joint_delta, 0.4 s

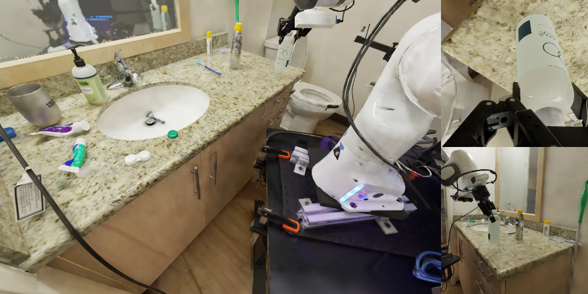R joints -21 -3 -55 -145 -8 172 4, 152 -553 154, 14 -47 -87, 96 27 1, 55. Camera 301 341 369, 9 -69 -71, -99 -17 4

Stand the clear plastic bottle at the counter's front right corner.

R465618535596840477240461
